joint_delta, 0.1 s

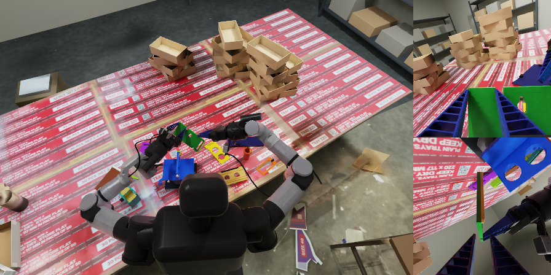R joints -78 -70 56 -89 -141 46 68, 477 -23 220, 18 87 -45, -74 42 52, 25. L joints -42 65 -29 -121 24 25 56, 531 71 235, 78 -63 -3, -62 -74 -26, 43. Camera -200 -37 1220, 55 -1 -83, -6 -100 -3

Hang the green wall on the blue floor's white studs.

R498514506504509488499499 L500500500500500500500457
